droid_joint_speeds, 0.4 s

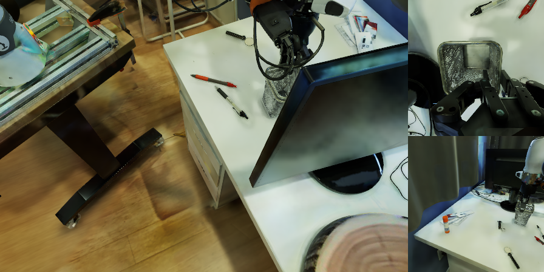R joints 40 41 2 -97 -13 141 -6, 525 441 120, 11 -5 -99, -84 53 -13, 26. Camera 668 -36 626, -30 34 -89, 75 66 1

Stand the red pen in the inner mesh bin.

[-0.01, -0.02, 0.01, -0.02, 0.00, 0.00, 0.00, 0.71]
